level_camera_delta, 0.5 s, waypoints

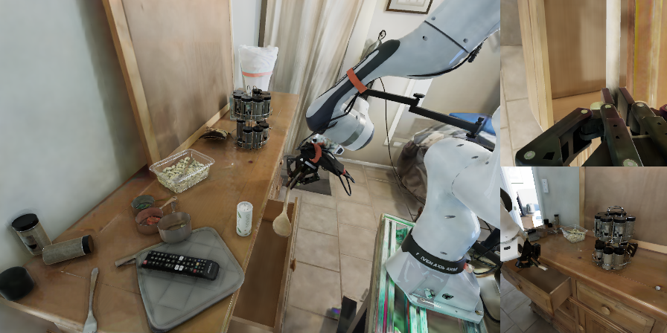R 167 499 680, -44 89 -4, -87 -42 24, 12. Camera 515, 3 54 84, 100 -5 0

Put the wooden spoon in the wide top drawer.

R486569491502500499488
